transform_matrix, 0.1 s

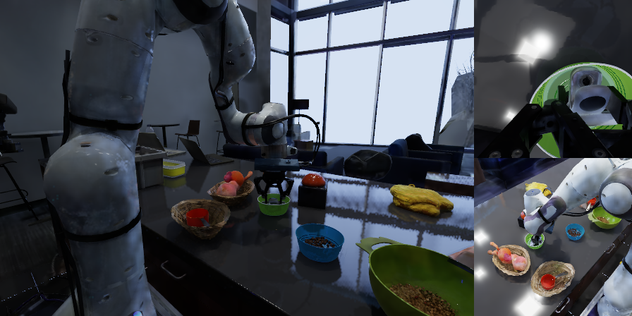R 531 -16 40, 0 0 -100, -49 87 0, 47. Camera -133 -422 370, 74 64 -21, 65 -76 -2
matrix: -0.870 -0.494 0.001 0.531 -0.494 0.870 0.002 -0.016 -0.001 0.001 -1.000 0.040; gripper: 0.047

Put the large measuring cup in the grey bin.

matrix: -0.869 -0.495 0.001 0.530 -0.495 0.869 0.001 -0.016 -0.001 0.000 -1.000 0.041
